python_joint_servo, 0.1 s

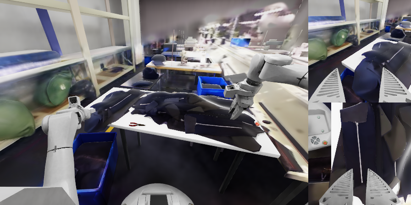R joints -18 -68 -64 -92 -11 -34 78, 362 -440 151, 28 -7 -96, 93 -21 29, 38. L joints 75 1 -18 -115 0 61 6, 421 468 137, 82 36 -45, 39 -92 -2, 119. Base. Camera -235 23 582, 87 0 -50, -1 -100 0
right.servo_j([-0.307, -1.189, -1.120, -1.602, -0.200, -0.592, 1.368])
right.gripper.move(0.038)
left.servo_j([1.313, 0.019, -0.313, -2.014, 0.000, 1.071, 0.103])
left.gripper.move(0.119)
base.move(0.000, 0.000, 0.000)

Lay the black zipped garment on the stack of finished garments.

right.gripper.move(0.039)
base.move(0.010, 0.000, 0.006)
